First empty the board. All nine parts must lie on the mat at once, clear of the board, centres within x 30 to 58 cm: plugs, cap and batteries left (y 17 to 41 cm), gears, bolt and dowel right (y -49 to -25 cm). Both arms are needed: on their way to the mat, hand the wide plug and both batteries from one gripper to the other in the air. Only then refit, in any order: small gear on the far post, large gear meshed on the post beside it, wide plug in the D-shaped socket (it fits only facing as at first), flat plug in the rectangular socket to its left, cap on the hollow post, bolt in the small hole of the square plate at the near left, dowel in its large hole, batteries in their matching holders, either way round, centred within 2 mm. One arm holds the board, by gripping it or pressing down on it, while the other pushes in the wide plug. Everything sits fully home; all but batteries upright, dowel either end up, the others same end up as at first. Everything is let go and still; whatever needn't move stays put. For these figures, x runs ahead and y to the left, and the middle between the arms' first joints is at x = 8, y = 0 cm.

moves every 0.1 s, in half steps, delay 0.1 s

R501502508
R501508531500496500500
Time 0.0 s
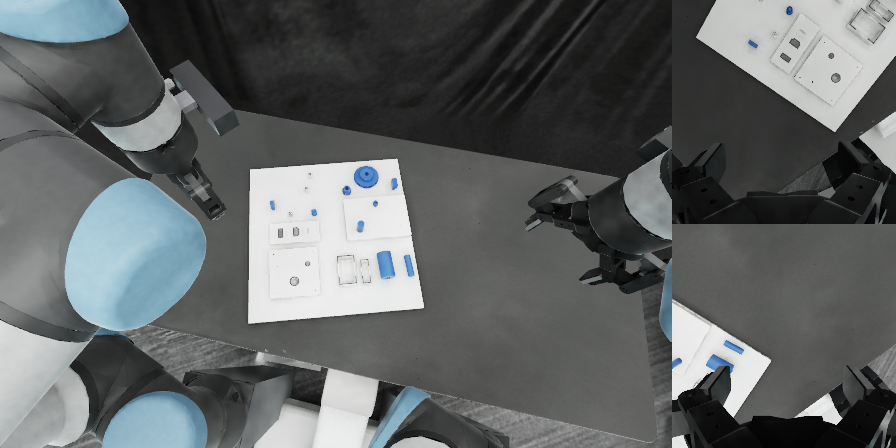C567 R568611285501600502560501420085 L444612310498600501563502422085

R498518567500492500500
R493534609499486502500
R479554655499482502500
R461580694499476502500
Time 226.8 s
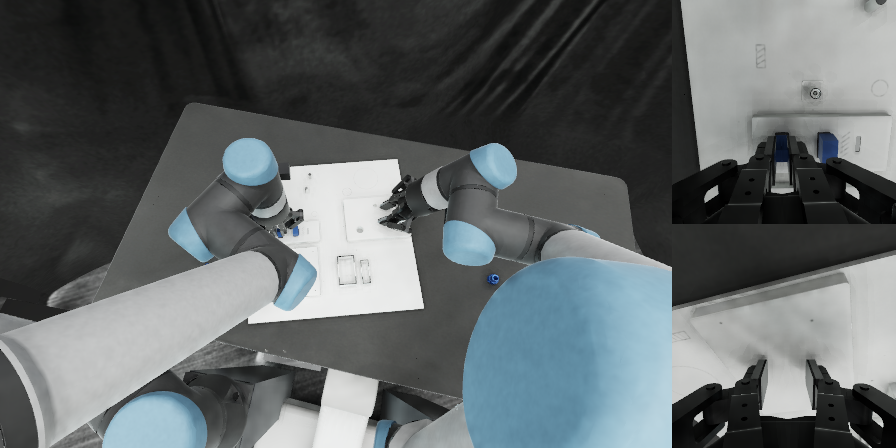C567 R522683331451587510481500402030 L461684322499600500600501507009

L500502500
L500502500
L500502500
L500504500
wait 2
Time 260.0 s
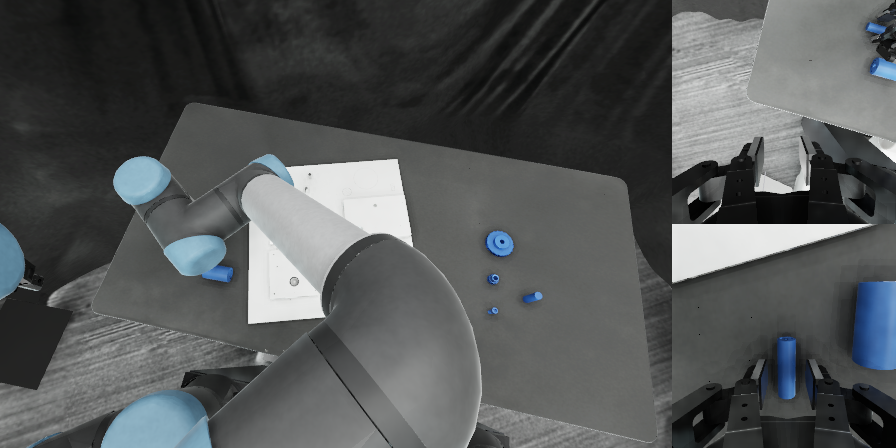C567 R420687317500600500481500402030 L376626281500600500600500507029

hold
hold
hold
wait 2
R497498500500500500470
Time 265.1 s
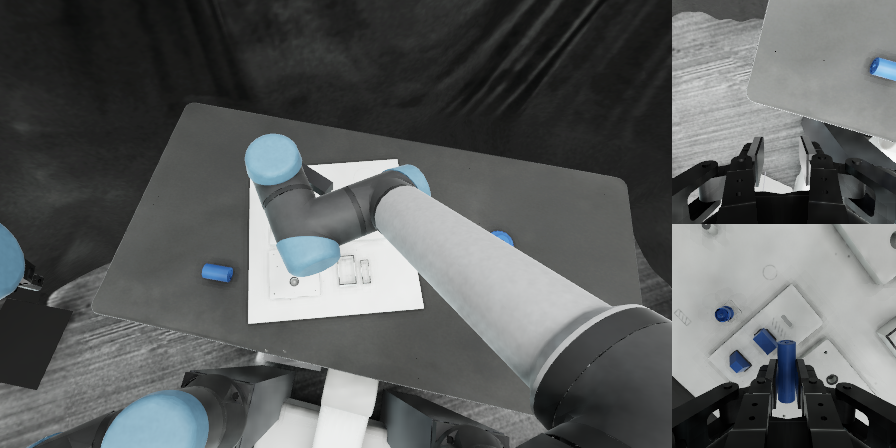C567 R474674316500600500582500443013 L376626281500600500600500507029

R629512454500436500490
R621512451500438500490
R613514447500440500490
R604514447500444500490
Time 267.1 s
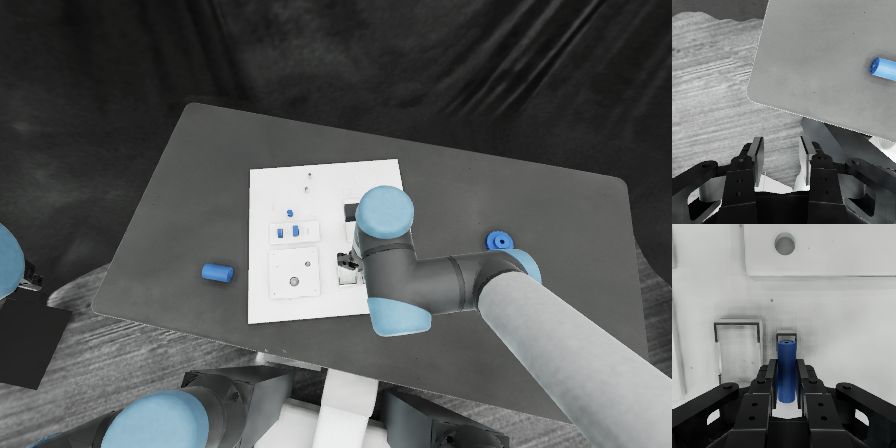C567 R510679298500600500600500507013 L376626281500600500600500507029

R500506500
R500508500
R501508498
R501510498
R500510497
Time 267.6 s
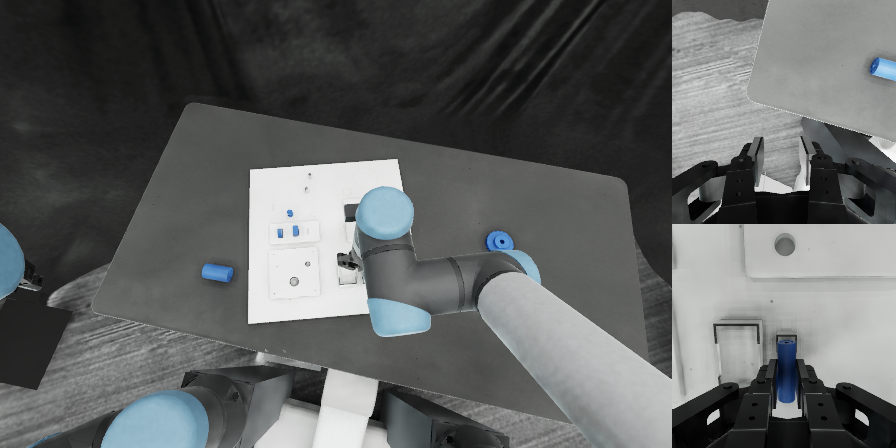C567 R510679299500600500600500507013 L376626281500600500600500507029

R500510497
R498510499
R498510499
R498510499
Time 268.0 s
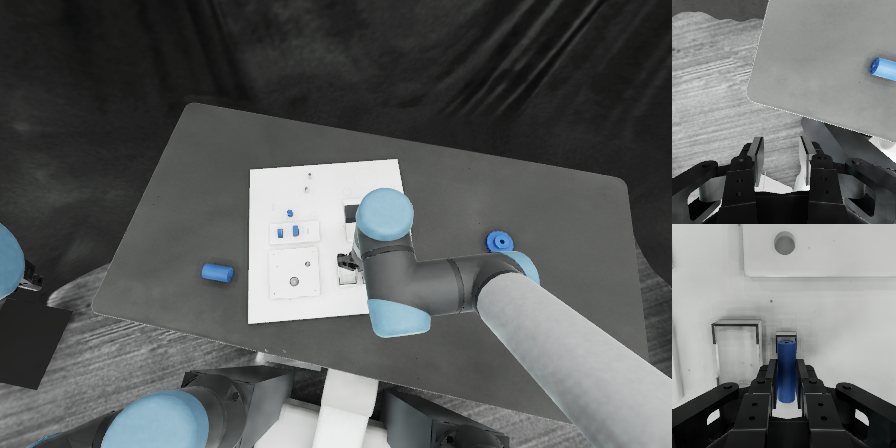C567 R510680298500600500600500507013 L376626281500600500600500507029

R498508499
R500508497
R500506497
R500506497
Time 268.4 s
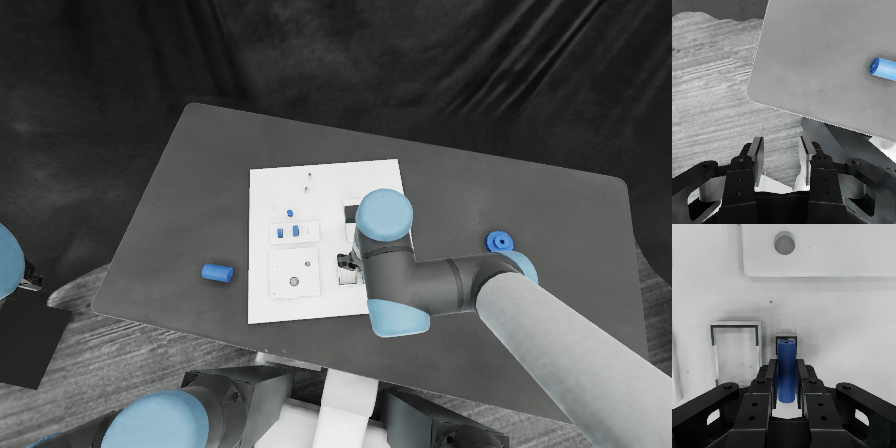C567 R510681299500600500600500507013 L376626281500600500600500507029

R498506499
R500504500
R500504500
hold
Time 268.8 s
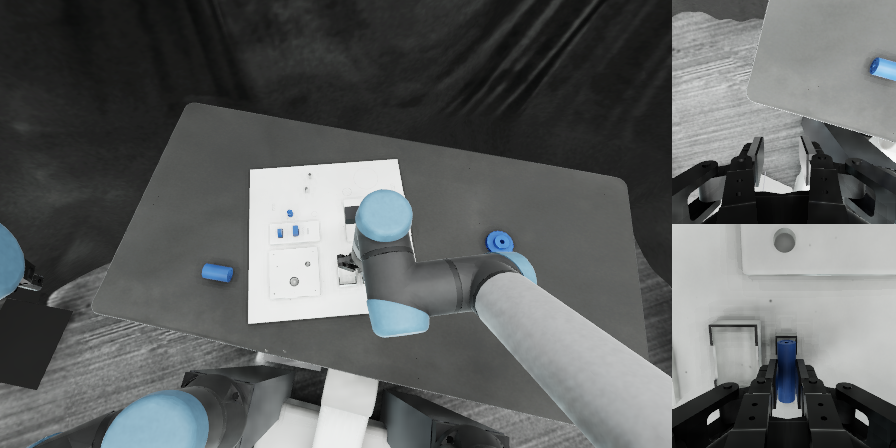C567 R510682298500600499600500507013 L376626281500600500600500507029

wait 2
R500500500
R500502500
hold
R500504500
R500506500
R500506500
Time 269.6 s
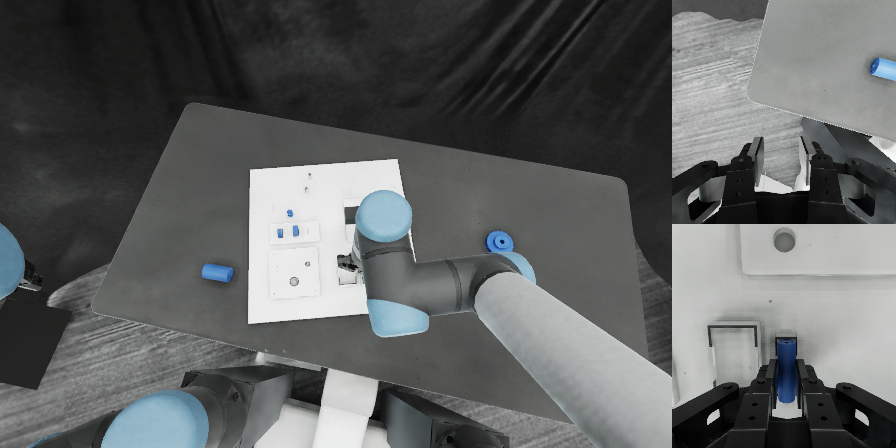C567 R510682298500600499600500507013 L376626281500600500600500507029

R500504500
hold
R500502500
hold
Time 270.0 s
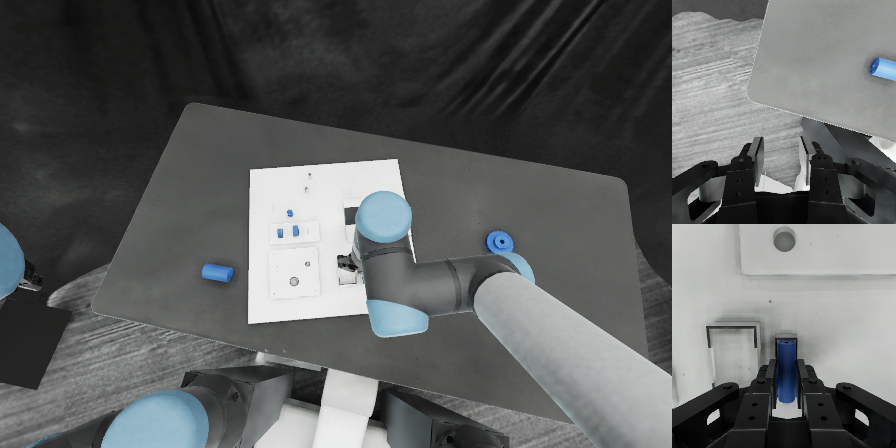C567 R510683298500600499600500507013 L376626281500600500600500507029

R500502500
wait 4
R500500500500500500514
R500500500500500500510
R500500500500500500510
R500498500500500500510
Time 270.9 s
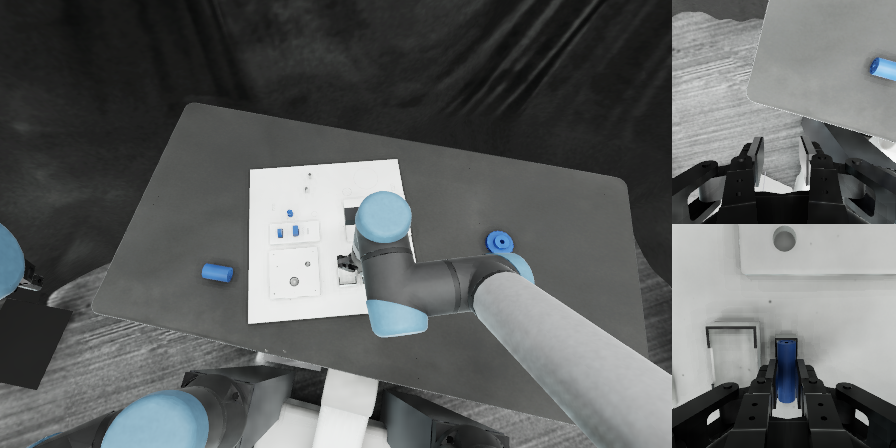C567 R510683298500600499600500507014 L376626281500600500600500507029

R500498500500500500508
hold
R500490500
R500482500
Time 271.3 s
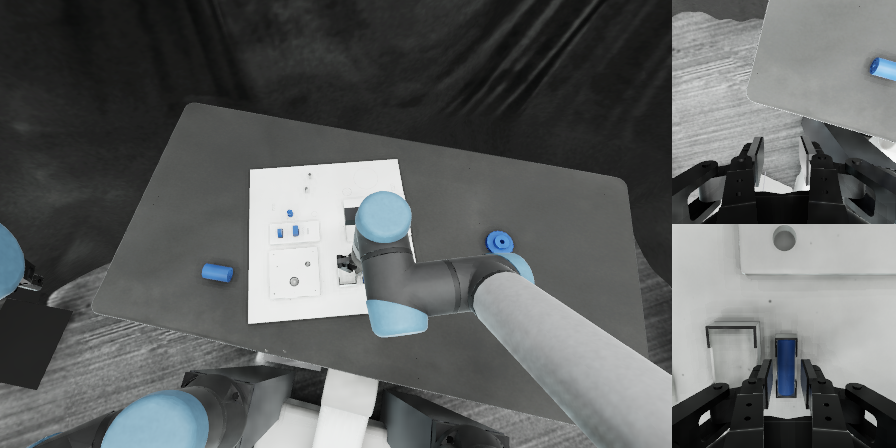C567 R510683298500600499600500507023 L376626281500600500600500507029

R499466502503518500500
R499450502503534500500
R489442504503550500500
R482440504503560500500
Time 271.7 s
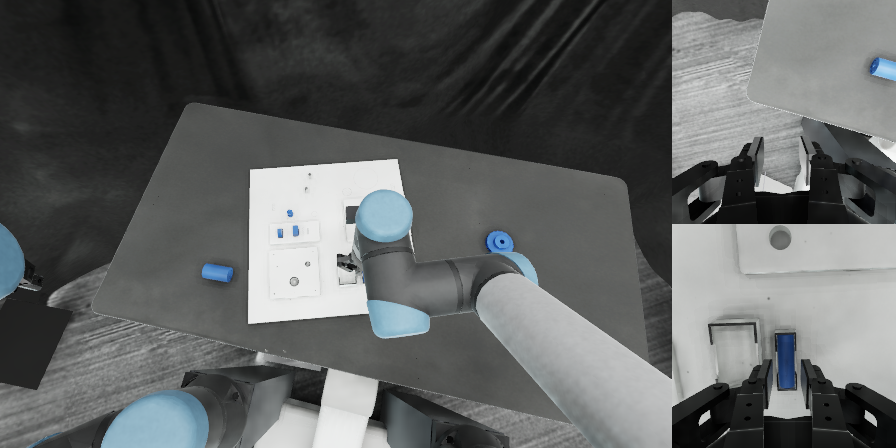C567 R510680298500600499600500501023 L376626281500600500600500507029

R471446505502564501500
R465452505502566501500
R471466505500552500500
R478476505500536500500
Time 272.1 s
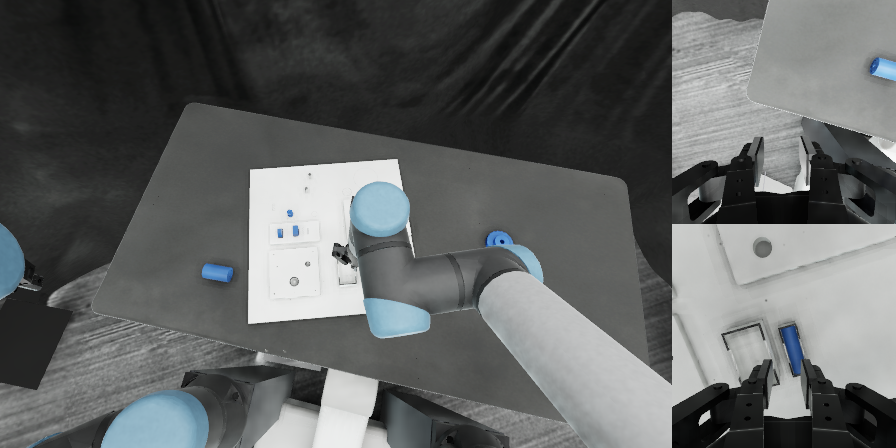C567 R508674298500600499597499476023 L376626281500600500600500507029

R486484504500520500500
R493490505502510501500
R496492505
R498494506
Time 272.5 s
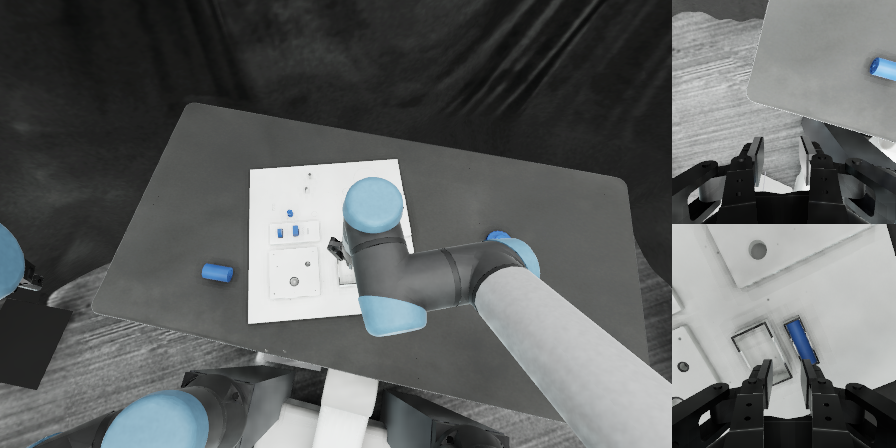C567 R506673298500600499594499465023 L376626281500600500600500507029

R499496504
R500498503
hold
hold
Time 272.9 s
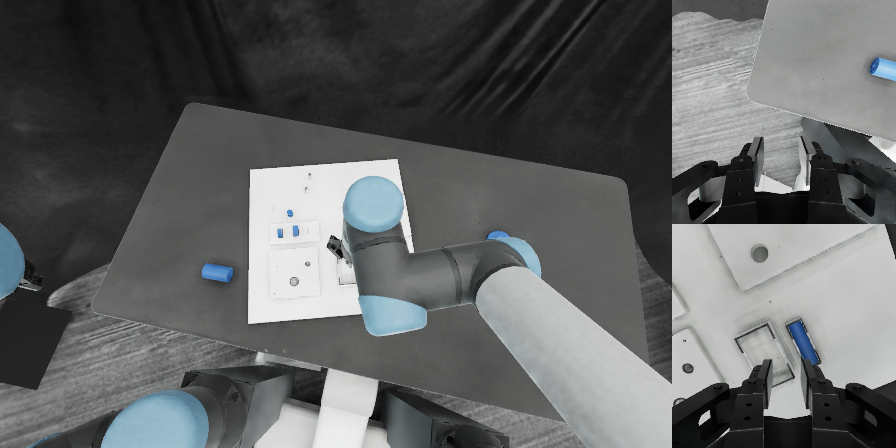C567 R505672298500600500593500464023 L376626281500600500600500507029

hold
hold
hold
hold
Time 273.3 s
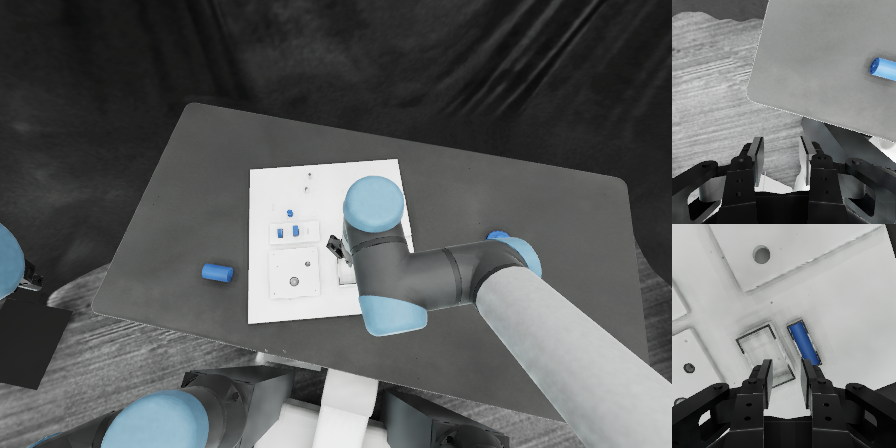C567 R505672298500600500593500464023 L376626281500600500600500507029

hold
R498502499
R494502501498504499500
R486500504498510499500
R475500509498516499500
R463498514500522500500
R451498520500528500500
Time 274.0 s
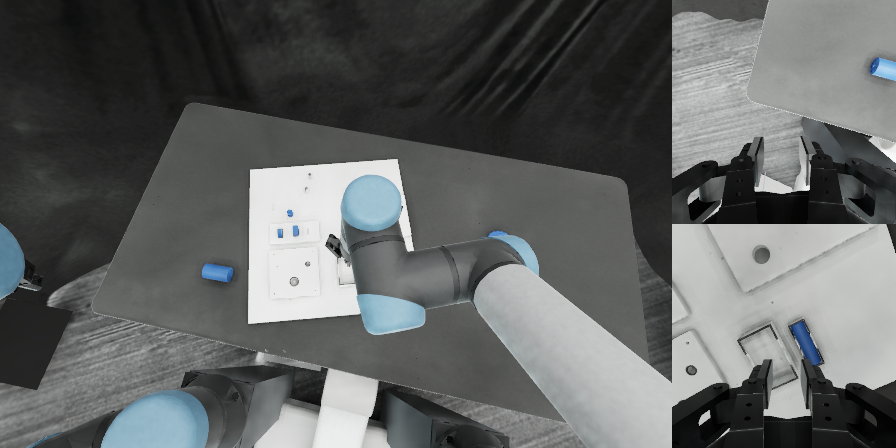C567 R504672299500600500592500461023 L376626281500600500600500507029

R440496524500534500500
R430496526500540500500
R419498528500546500500
R409498528500550500500
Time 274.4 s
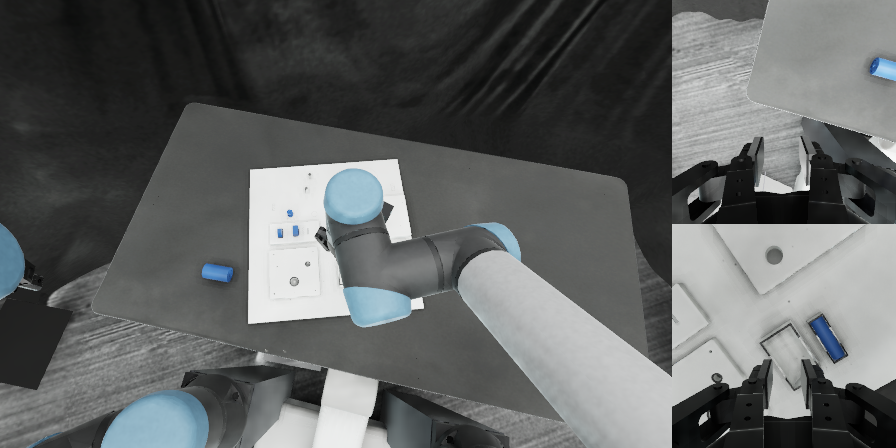C567 R498671301500600500586500449023 L376626281500600500600500507029

R400500526500554500500
R392500524500556500500
R383502522500560500500
R377504520500562500500
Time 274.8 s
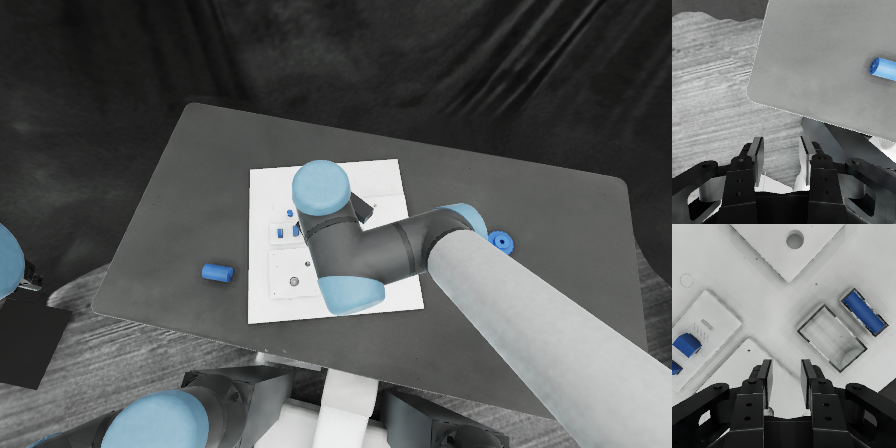C567 R487671304500600500573500431023 L376626281500600500600500507029

R371506515500564500500
R367508510500564500500
R364510504500564500500
R362512497500564500500
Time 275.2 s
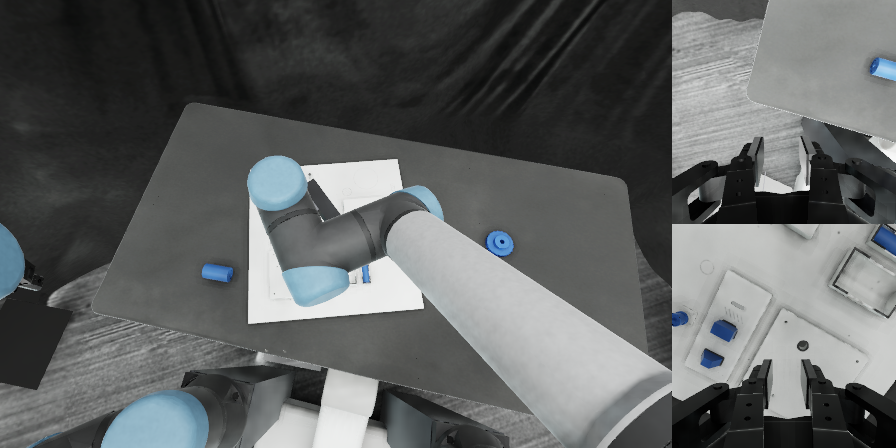C567 R472672306500600500552500415023 L376626281500600500600500507029

R363514493500564500500
R362514487500564500500
R364516484500562500500
R368516480500560500500
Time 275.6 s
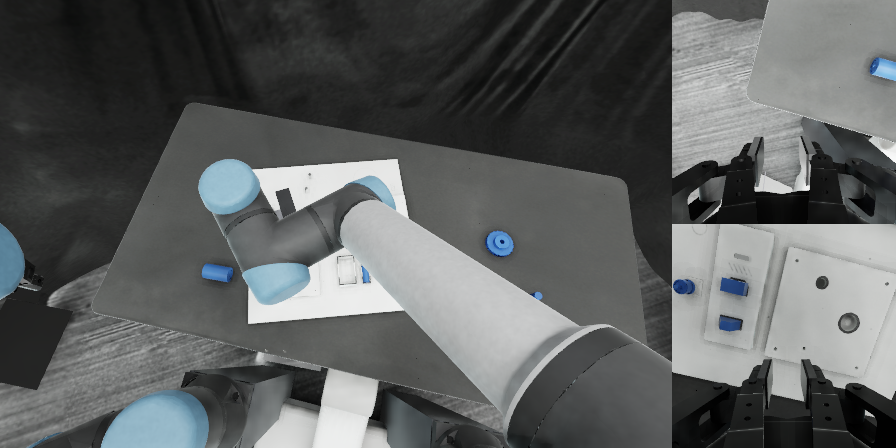C567 R456673306500600500527500404023 L376626281500600500600500507029

R376518476500556500500
R383518474500552500500
R392518473500548500500
R402516473500542500500
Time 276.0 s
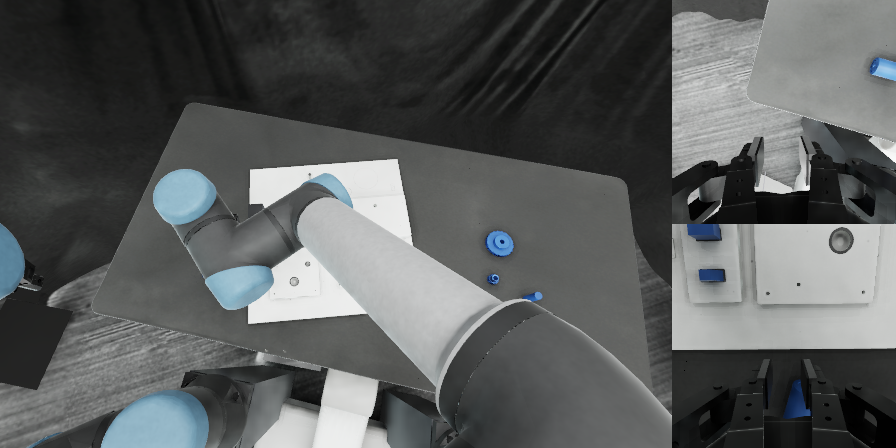C567 R442675303500600500503500400023 L376626281500600500600500507029

R414514473500538500500
R427512476500532500500
R441512478500524500500
R457508484498518499500
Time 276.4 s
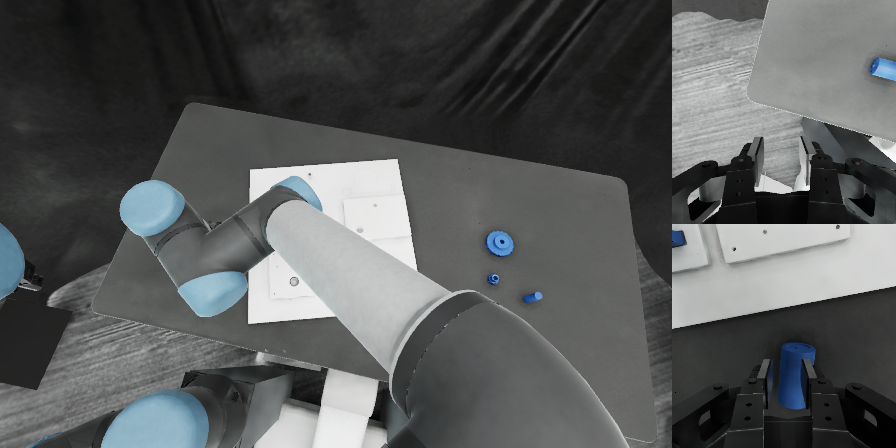C567 R431677300500600500487500401023 L376626281500600500600500507029

R470506489498510499500
R482504494498506499500
R488504496
R491502498
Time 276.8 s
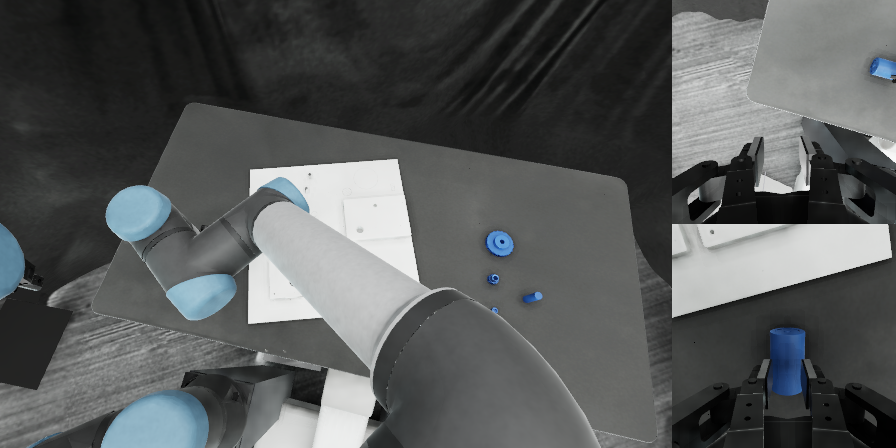C567 R428678299500600500481500402023 L376626281500600500600500507029

R494502498
R496502499
hold
hold
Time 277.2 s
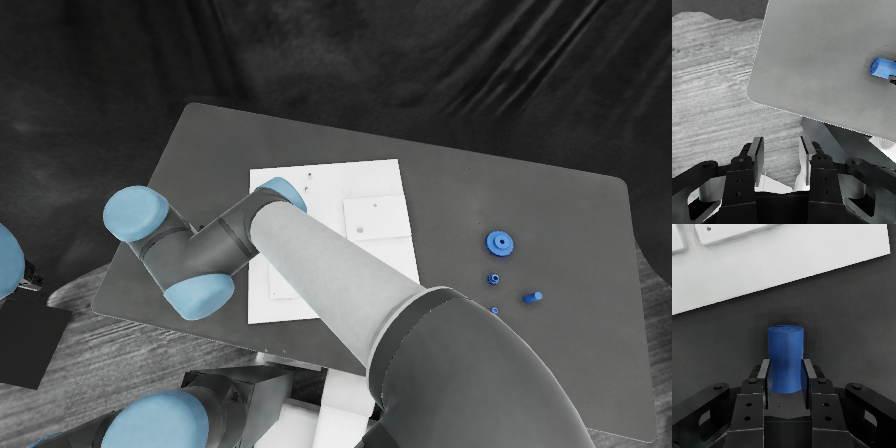C567 R427678299500600500481500402023 L376626281500600500600500507029

hold
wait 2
R500500500502500501523
R500504500502500501523
R500506500500500500523
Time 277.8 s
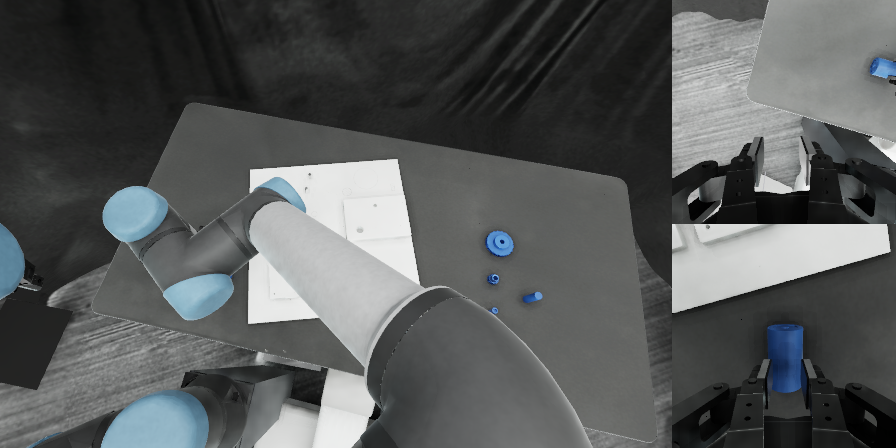C567 R427678299500600500481500402023 L376626281500600500600500507029

R501508498500500500523
R501508498500500500513
R501510498
R501510498
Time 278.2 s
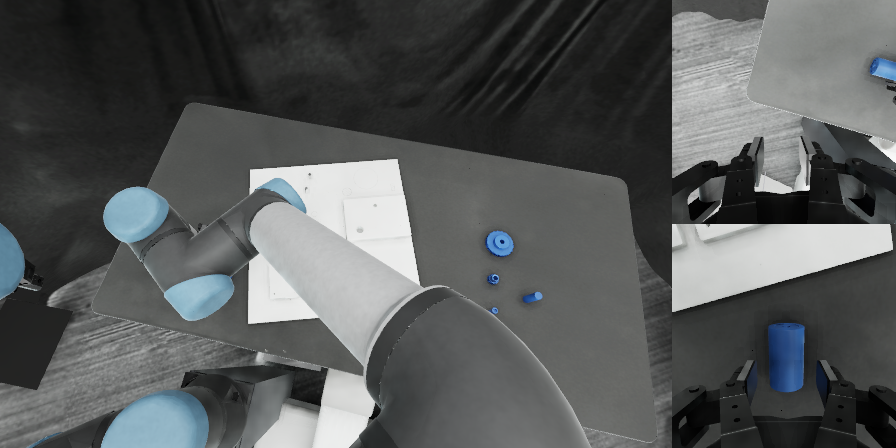C567 R426678299500600500481500402046 L376626281500600500600500507029

R502512497
R502512497
R502512497
R504512498
